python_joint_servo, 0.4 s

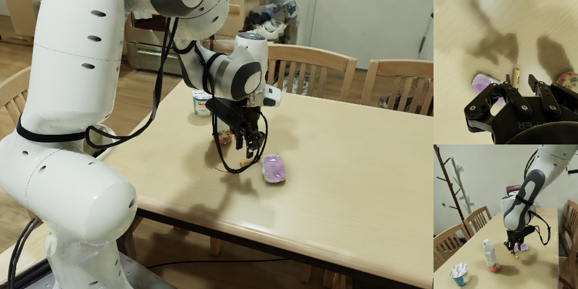R joints -1 24 2 -124 1 148 22, 568 11 64, 1 1 -100, 36 93 2, 43. Camera -225 -425 732, 67 45 -58, 56 -83 0
arm.servo_j([-0.019, 0.417, 0.034, -2.165, 0.009, 2.590, 0.385])
arm.gripper.move(0.043)

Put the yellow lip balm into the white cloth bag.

arm.servo_j([-0.010, 0.452, 0.028, -2.108, -0.017, 2.563, 0.419])
arm.gripper.move(0.044)
